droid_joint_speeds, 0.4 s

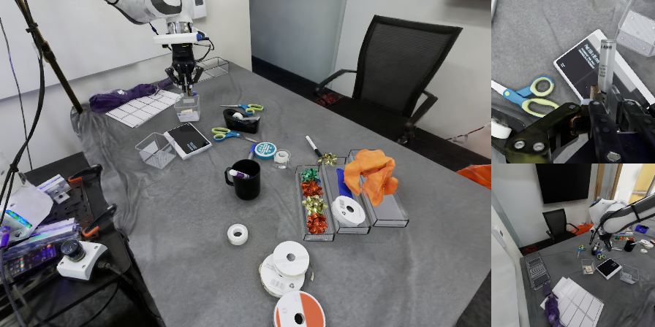R joints 20 30 -4 -96 -14 105 -30, 569 102 191, -26 -35 -90, -78 63 -2, 13. Camera 265 -714 605, 40 62 -67, 81 -59 -6

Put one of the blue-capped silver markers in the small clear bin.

[0.23, 0.46, 0.06, 0.72, -0.03, -0.49, 0.01, 1.00]
